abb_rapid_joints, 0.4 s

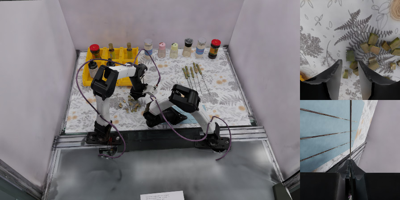R joints 76 125 71 -88 44 60, 137 -152 47, 54 -72 -43, 28 -33 90, 1. L joints -30 104 70 -54 15 78, 278 134 38, -8 -25 -97, -95 30 0, 27. Camera -593 17 1155, 61 3 -79, 4 -100 0
T_ROB_R: MoveAbsJ [76.0,124.8,71.1,-88.5,43.7,60.4], vmax, fine, tool0;
T_ROB_R: g_MoveTo 1.0;
T_ROB_L: MoveAbsJ [-30.0,103.6,70.4,-54.0,15.0,77.8], vmax, fine, tool0;
T_ROB_L: g_MoveTo 27.4;

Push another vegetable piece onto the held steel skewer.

T_ROB_R: g_MoveTo 0.0;
T_ROB_L: MoveAbsJ [-29.9,103.8,70.1,-53.4,14.7,78.0], vmax, fine, tool0;
T_ROB_L: g_MoveTo 28.4;
